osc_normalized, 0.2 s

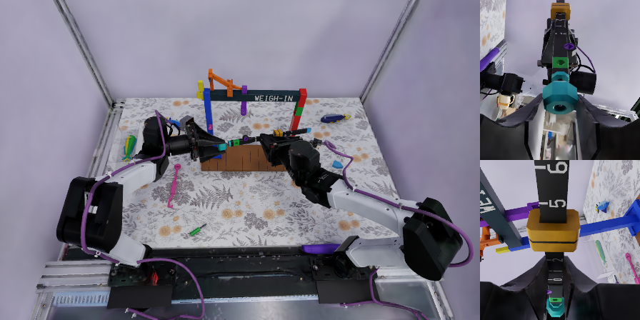R 335 -68 244, 94 27 -22, -24 2 -97, 16. L 299 69 255, 26 -96 -8, 25 -1 97, 32. Camera -199 42 899, 57 -4 -82, -3 -100 2

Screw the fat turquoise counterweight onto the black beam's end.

[0.000, 0.000, 0.000, 0.000, 0.000, 0.000, 1.00, -0.002, 0.001, -0.004, 0.002, 0.008, 0.002, 1.00]
